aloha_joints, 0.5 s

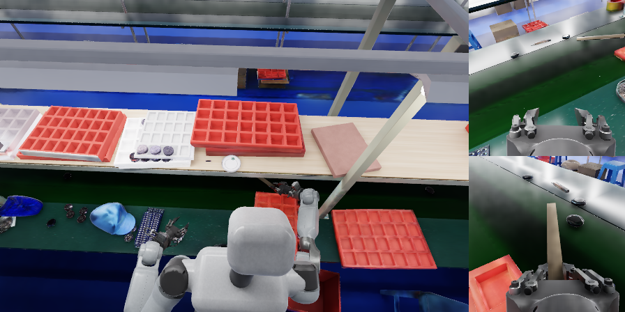R joints 139 -71 -144 64 -18 -12 -66, 634 -205 53, 52 62 -58, 78 -62 3, 25. L joints 116 -60 -65 -133 -17 26 30, 317 306 196, 76 -29 -58, -43 -89 -13, 61. Camera -129 22 1470, 57 2 -82, 4 -100 1
[2.019, -1.054, -1.133, -2.330, -0.301, 0.453, 0.522, 0.68, 2.432, -1.238, -2.506, 1.117, -0.308, -0.213, -1.146, 0.28]

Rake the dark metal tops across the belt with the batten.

[1.684, -0.675, -0.718, -2.156, 0.027, 0.216, 0.477, 0.59, 2.132, -1.230, -2.550, 1.514, -0.358, 0.208, -1.056, 0.07]
